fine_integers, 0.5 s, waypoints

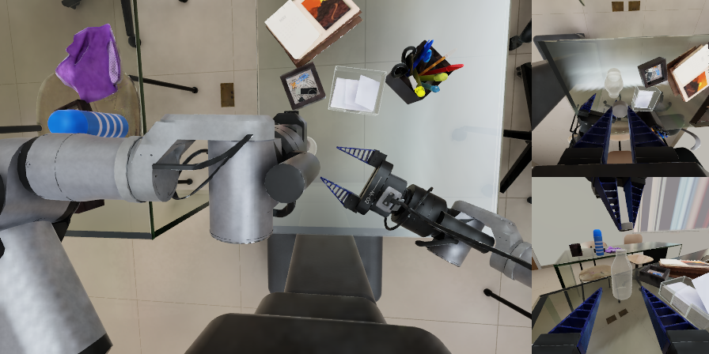R 243 -29 70, 47 88 1, 88 -47 0, 71. L 288 30 176, 7 -11 -99, 100 -2 7, 28. Camera 306 -1 757, -13 17 -98, -3 -99 -16
24343,-2922,6957,-15572,-9299,-15641,7124,28800,3025,17638,21552,21040,-449,2823

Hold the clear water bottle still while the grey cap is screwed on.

24347,-2919,6961,-15567,-9309,-15640,7207,27809,3555,15279,21835,22601,54,0
